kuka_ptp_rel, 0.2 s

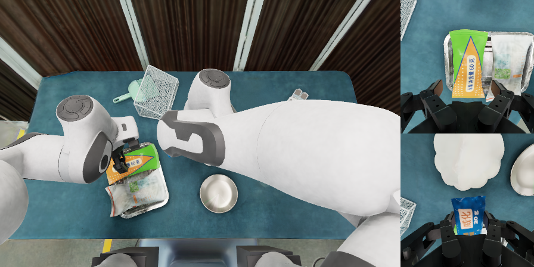R joints 12 7 19 -139 22 147 38, 412 28 127, -9 23 -97, -94 -33 0, 47. L joints -1 -12 -1 -162 4 151 20, 371 243 128, 2 3 -100, -94 -33 -3, 85. Camera 138 -15 843, 39 0 -92, -1 -100 0

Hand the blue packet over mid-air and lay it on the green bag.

R: GRIP(30.0)
L: PTP_REL {A1 -0.94, A2 -0.43, A3 0.51, A4 -0.42, A5 -2.54, A6 0.67, A7 1.72}
